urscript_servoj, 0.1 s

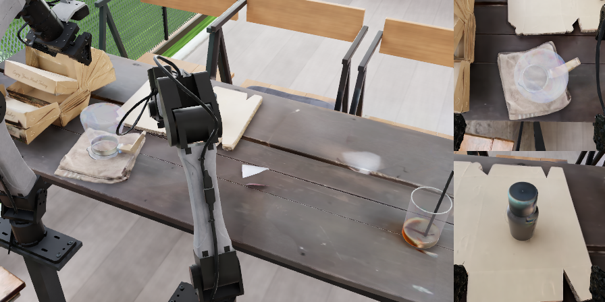R joints 42 122 84 -2 35 22, 477 65 103, 85 -2 -53, 1 -100 6, 93. L joints 13 78 100 -84 6 11, 280 278 313, 48 1 -88, -1 -100 -1, 94. Camera -534 -495 877, 71 33 -62, 43 -90 0
servoj([0.7282, 2.1339, 1.4648, -0.0304, 0.6125, 0.3852]) # right
rq_move(2) # right
servoj([0.2221, 1.3575, 1.7438, -1.4623, 0.1033, 0.2003]) # left
rq_move(0) # left

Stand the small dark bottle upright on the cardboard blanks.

servoj([0.7288, 2.1223, 1.4738, 0.0274, 0.6280, 0.3950]) # right
rq_move(0) # right
